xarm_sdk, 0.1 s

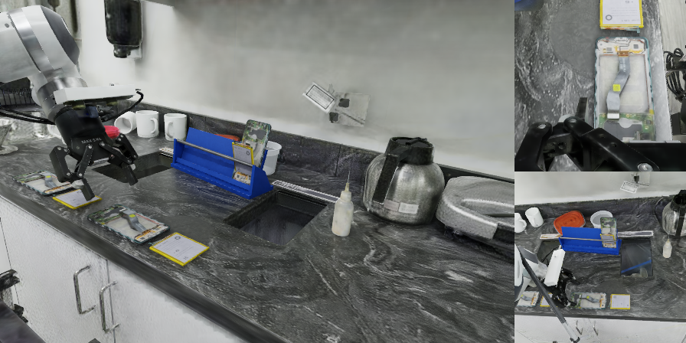R 347 51 60, 1 -62 -79, -100 -2 0, 88. Camera 13 -468 324, 80 49 -34, 55 -83 7
arm.set_servo_cartesian([347.3, 50.7, 60.3, -179.9, -38.0, -88.9])
arm.set_gripper_position(846)

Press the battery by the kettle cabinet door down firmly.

arm.set_servo_cartesian([349.1, 37.3, 60.9, -179.9, -35.3, -88.9])
arm.set_gripper_position(462)
